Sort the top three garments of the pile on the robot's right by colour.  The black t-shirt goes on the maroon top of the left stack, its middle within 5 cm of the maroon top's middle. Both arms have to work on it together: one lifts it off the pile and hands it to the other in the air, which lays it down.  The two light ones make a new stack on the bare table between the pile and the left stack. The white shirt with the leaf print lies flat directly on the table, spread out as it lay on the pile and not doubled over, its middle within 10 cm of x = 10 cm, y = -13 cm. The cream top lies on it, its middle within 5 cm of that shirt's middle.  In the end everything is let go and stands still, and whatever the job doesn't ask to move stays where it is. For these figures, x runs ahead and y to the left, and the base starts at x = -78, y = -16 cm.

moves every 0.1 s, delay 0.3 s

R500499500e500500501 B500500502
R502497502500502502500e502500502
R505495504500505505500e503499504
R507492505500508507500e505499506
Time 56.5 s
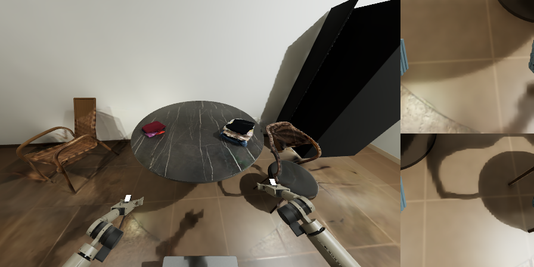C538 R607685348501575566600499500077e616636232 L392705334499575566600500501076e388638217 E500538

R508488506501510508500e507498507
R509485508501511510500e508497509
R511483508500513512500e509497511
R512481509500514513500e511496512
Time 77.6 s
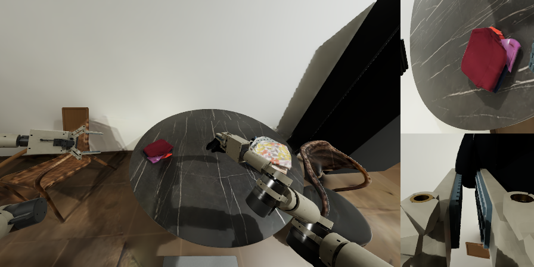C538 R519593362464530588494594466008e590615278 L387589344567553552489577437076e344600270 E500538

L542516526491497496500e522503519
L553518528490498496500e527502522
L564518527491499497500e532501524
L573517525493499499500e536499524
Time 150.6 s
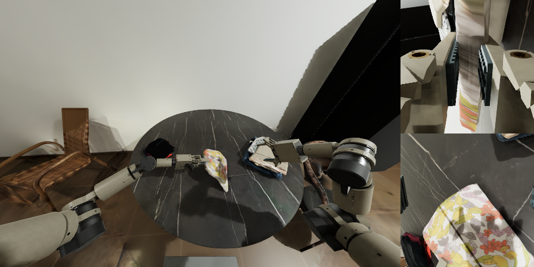C538 R575613352470573562538569438075e616612282 L507637356592529527469595504011e393613285 E500538

L491510501
L491510501
L490511501500500501490
L493508501
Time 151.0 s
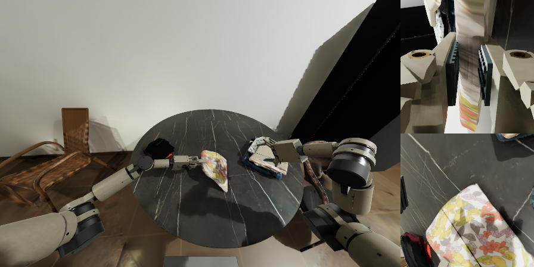C538 R575613352470573562538569438075e616612282 L503640357592529527469595503011e391614284 E500538

L495508501500500502490
L494511501500500503490
L493513501500500503490
L494513501501500503490
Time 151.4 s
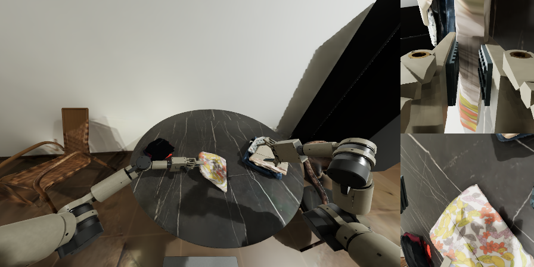C538 R575613352470573562538569438075e616612282 L500644357591531527467594503011e390614283 E500538

L496508501
L497509500501500506490
L497513500501500510490
L499507500501500506520
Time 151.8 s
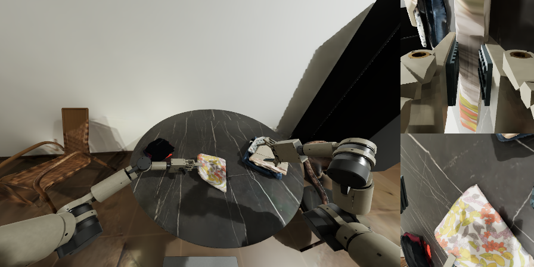C538 R575613352470573562538569438075e616612282 L498649358590534527463593504011e390614283 E500538

L500501500500500501520
L500500500500500500516
hold
hold
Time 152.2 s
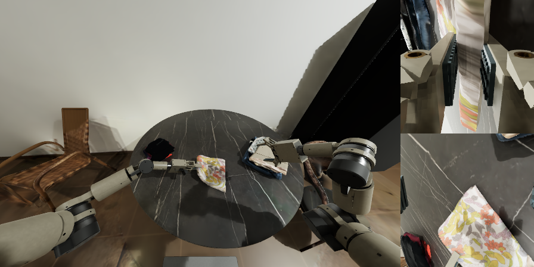C538 R575613352470573562538569438075e616612282 L497653358586542527455589505020e389613285 E500538

hold
hold
L494500498
L488500497
L487501496
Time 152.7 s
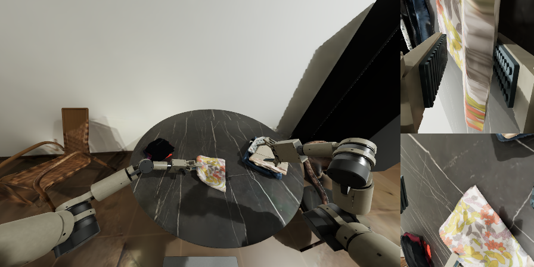C538 R575613352470573562538569438075e616612282 L497653358586542527455589505029e388613285 E500538

L487501496
L486501496
L486500496
L487500495
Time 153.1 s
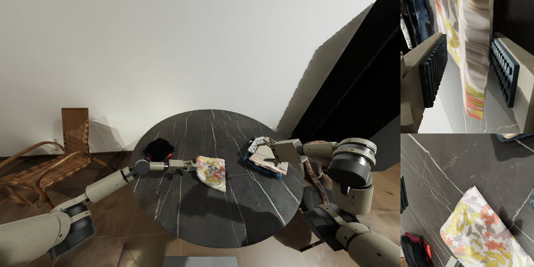C538 R575613352470573562538568438075e616612282 L492652356586542528455589505029e384614283 E500538

L489501496
L490497497
L491492497
L491490497
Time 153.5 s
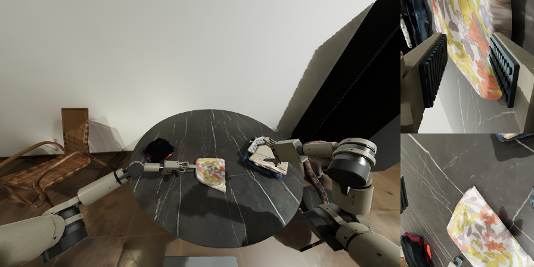C538 R575613352470573562538568438075e616612282 L487652354586542528455589505029e378615281 E500538

L491490498
L492490498
L492490497
L491490497
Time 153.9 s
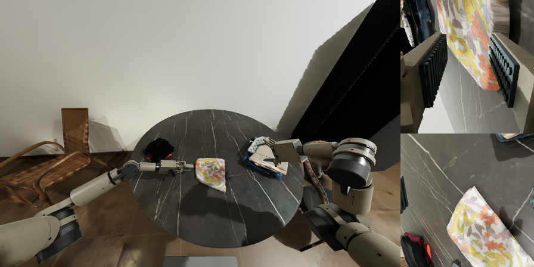C538 R575613352471573562538568438075e616612282 L483649353586542527455589505029e374614281 E500538

L493492498
L493492498500500500540
L492490498500500500540
L491490498500500500534
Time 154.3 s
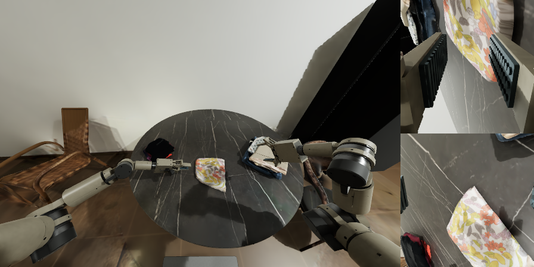C538 R575613352471573562538568438075e616612282 L479644352586542527455589505029e369613280 E500538

L491490498500500500516
L491490498500500500505
L492489497
L492489497
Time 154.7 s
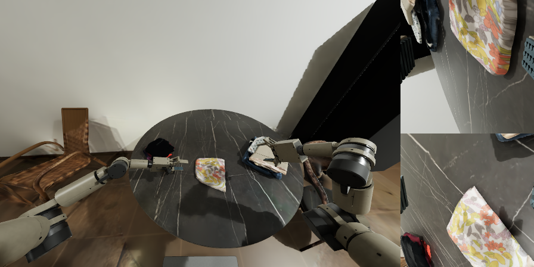C538 R575613352471573562538568438075e616612282 L476640351586542527455589505071e366612280 E500538

L491490498
L495495499
hold
hold
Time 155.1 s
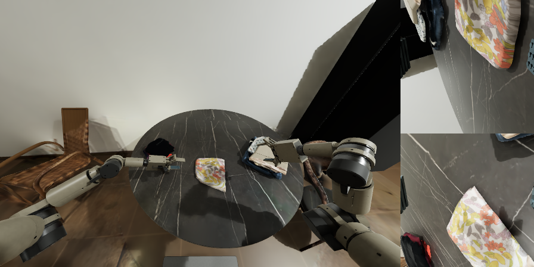C538 R575613352471573562538568438075e616612282 L472635350587542527455589505074e362610279 E500538

hold
R502502500499502501500e501501499
R505505499498506504500e504503496
R510509497496510507500e507506492
R515513495495514510500e510508489
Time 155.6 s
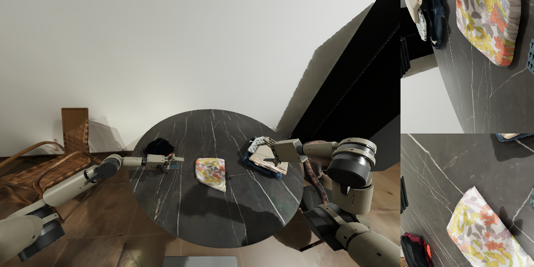C538 R576613352471573562537568437075e617613281 L472634350586542528455589505074e361609279 E500538

R518515494494518512500e512510486
R519517493493520513500e513510485
R520517492493521514500e514510484
R521517490493521514500e515509483
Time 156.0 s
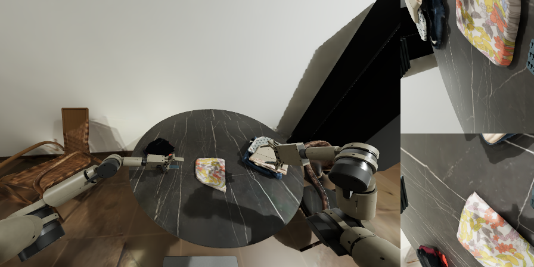C538 R579616351472573563521568430075e619615278 L472634350586542527455589505074e361609279 E500538

R520516490493520513500e514508483
R518514491494519512500e513507484
R515512492496516510500e511506486
R511509493497511507500e508504489
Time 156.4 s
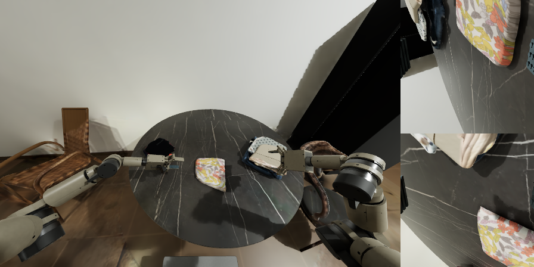C538 R589624347477574563478559422075e626619271 L472634350586542527455589505074e361609279 E500538

R507505496498507504500e505502494
R503502499499503502500e502501498
hold
hold
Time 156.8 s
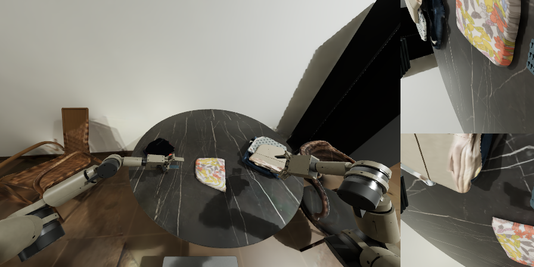C538 R594628344480575563456550426075e630621266 L472634350586542527455589505074e361609279 E500538

hold
hold
R501506503500500500463
R502511506500499500463
R503513506499499499471
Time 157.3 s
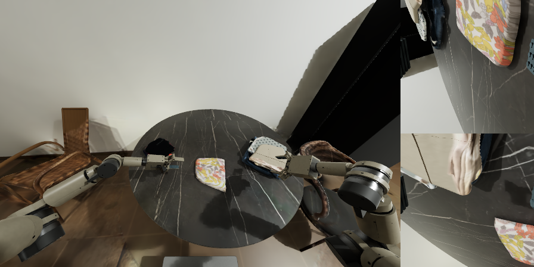C538 R595628344480575563453549426075e631622265 L472634350586542527455589505074e361609279 E500538

R503512506499500499490
R502510505
R502511505
R502512506
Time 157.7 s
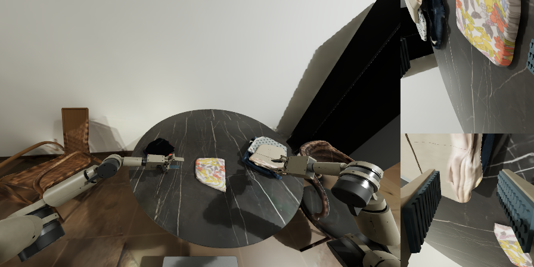C538 R596632346480576562454549426038e631623263 L472634350586542527455589505074e361609279 E500538

R503513506
R503513507e496506494
R502511506e495505495
R500510505
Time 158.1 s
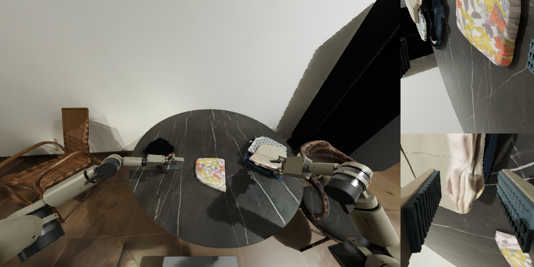C538 R597637349480576562454549426038e631624261 L472634350586542527455589505074e361609279 E500538

R499511505
R499507502
R500505500500500500462
R500505500500500500462
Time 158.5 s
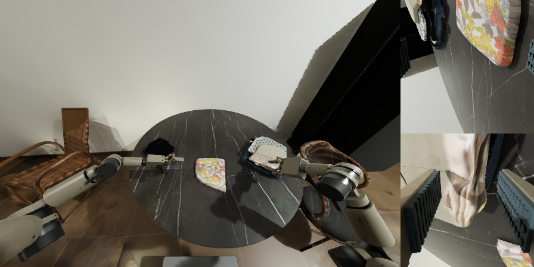C538 R597641352480576562454549426038e630625259 L472634350586542527455589505074e361609279 E500538

R500503500500500500475
R500501500500500500492
R500495500500500500492
R501489501500500500492
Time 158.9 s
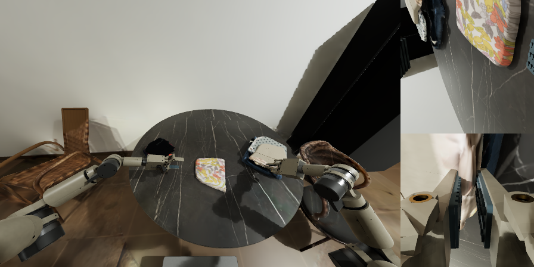C538 R597643352480576562454549426009e630626258 L472634350586542527455589505074e361609279 E500538

R501486502
R501485502
R501485502
R501486502
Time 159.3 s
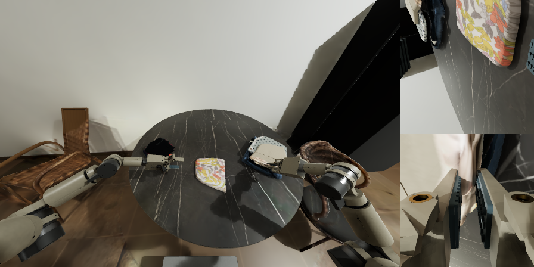C538 R597641352480576562454549426009e630625260 L472634350586542527455589505074e361609279 E500538

R501486502
R501488502
R501494501
hold
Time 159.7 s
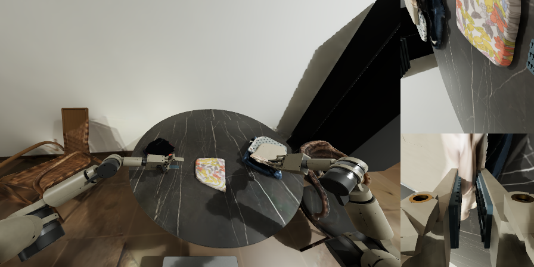C538 R597635353480576562454549426009e630623264 L472634350586542527455589505074e361609279 E500538

hold
hold
R498496503501498500492e500499501
R493486509506492499492e501498502
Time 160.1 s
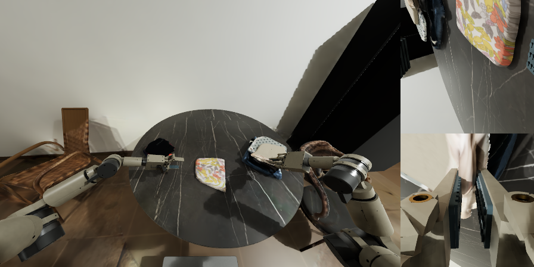C538 R598632353480576562454549426009e630621266 L472634350586542527455589505074e361609279 E500538

R487472515512486497492e503497503
R483459519517483496492e503495505
R482449521521481495492e504495505
R483444519524481494492e504494505
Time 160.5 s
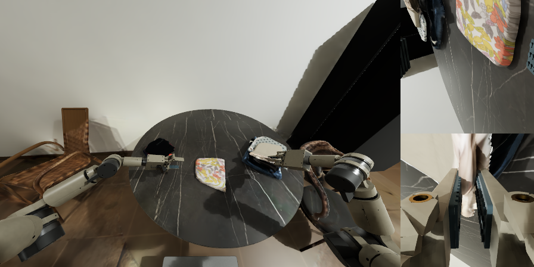C538 R595628356476572565462555426009e630621267 L472634350586542527455589505074e361609279 E500538

R485443515524483493492e504495505
R488448511522487494492e503494505
R492458507517491495492e503496504
R496475503510494497492e502497503
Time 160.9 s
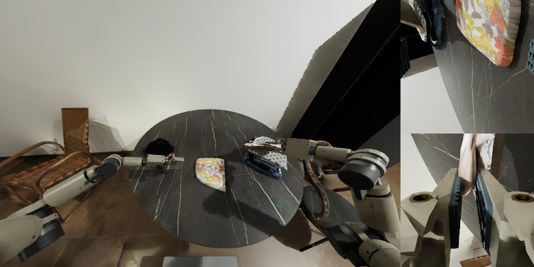C538 R587605364460550577487580441009e632618269 L472634350586542527455589505074e361609279 E500538

R498490501504498499492e500499501
hold
hold
hold
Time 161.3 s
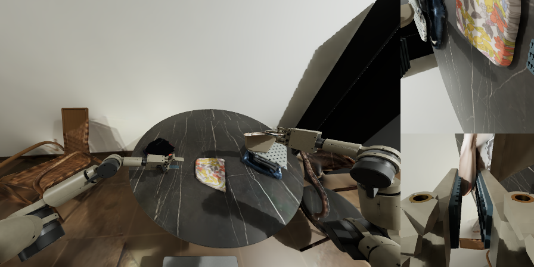C538 R584591367453536581498591458009e633616271 L472634350586542527455589505074e361609279 E500538

hold
hold
hold
hold
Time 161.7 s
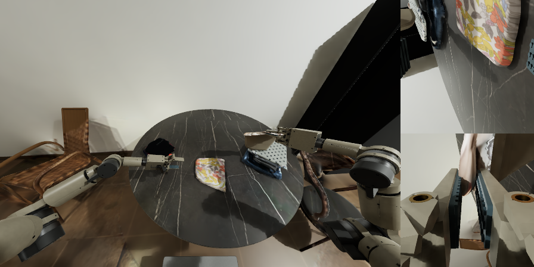C538 R584590367453536581498591458009e633616271 L472634350586542527455589505074e361609279 E500538

R494504505e496501502
R477512516498501502492e485502507
R453521528496502504492e470502514
R430526533496501503492e457501518
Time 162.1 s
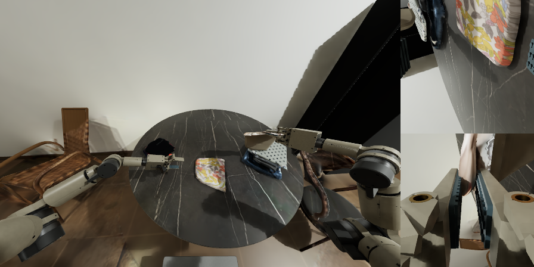C538 R584590367453536581498591458009e633616271 L472634350586542527455589505074e361609279 E500538

R412526529e448499518
R400521521501498500492e444497514
R397513510505496498492e444495510
R404506499507495496492e449494506
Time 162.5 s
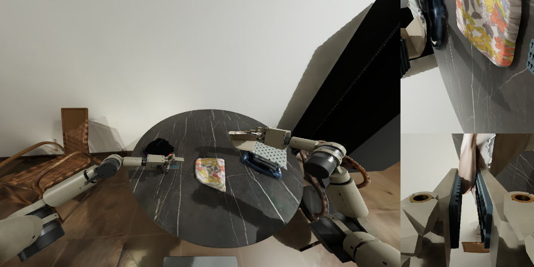C538 R560599379454537580493589455009e618617276 L472634350586542527455589505074e361609279 E500538

R422501493506495497492e460493503
R452499493504496498492e476495501
R482499497e491498500
R497500499
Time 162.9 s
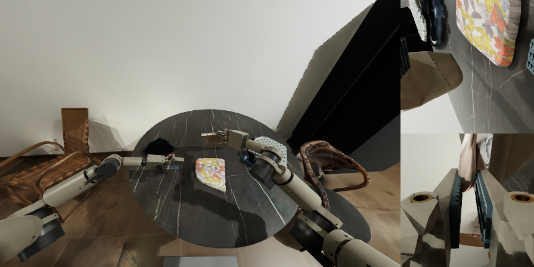C538 R520604382451533581498592461009e597615280 L472634350586542528455589505074e361609279 E500538

hold
hold
hold
R500504494e501503497
